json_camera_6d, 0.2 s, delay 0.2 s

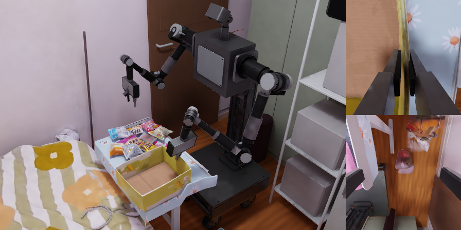R -273 -83 2220, -1 84 55, -56 -46 69, 82. L 25 228 1787, -17 68 72, 80 -33 50, 5. Camera 1316, 0 -83 -56
{"right": {"position": [-0.273, -0.083, 2.220], "rotation": [-0.827, 0.301, -0.475, -0.562, -0.459, 0.689], "gripper": 0.082}, "left": {"position": [0.025, 0.228, 1.787], "rotation": [-0.570, -0.658, 0.493, 0.805, -0.326, 0.496], "gripper": 0.005}}

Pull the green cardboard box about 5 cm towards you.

{"right": {"position": [-0.273, -0.083, 2.220], "rotation": [-0.827, 0.301, -0.475, -0.562, -0.458, 0.689], "gripper": 0.082}, "left": {"position": [0.047, 0.218, 1.800], "rotation": [-0.572, -0.657, 0.492, 0.804, -0.327, 0.497], "gripper": 0.000}}
